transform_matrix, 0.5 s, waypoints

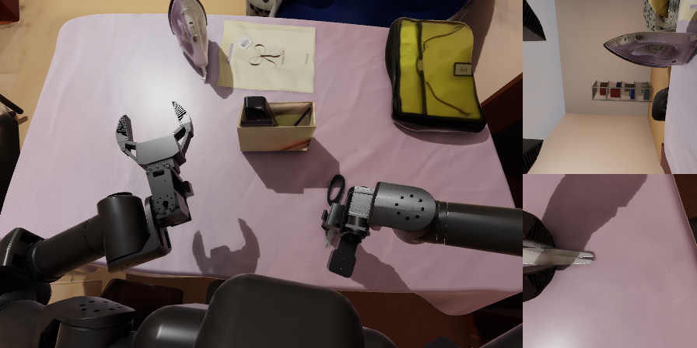R 277 -160 13, 0 0 -100, 21 98 0, 19. L 448 288 274, 91 41 -4, -41 91 -1, 94. Camera 149 22 852, 29 3 -96, 11 -99 0
right matrix: -0.977 0.212 0.003 0.277 0.212 0.977 0.004 -0.160 -0.002 0.004 -1.000 0.013; gripper: 0.019
left matrix: -0.031 -0.414 0.910 0.448 -0.024 0.910 0.413 0.288 -0.999 -0.009 -0.038 0.274; gripper: 0.094

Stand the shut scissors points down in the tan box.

right matrix: -0.976 0.216 0.000 0.276 0.216 0.976 -0.001 -0.162 0.000 -0.001 -1.000 0.034; gripper: 0.066
left matrix: -0.031 -0.414 0.910 0.447 -0.023 0.910 0.413 0.289 -0.999 -0.008 -0.038 0.273
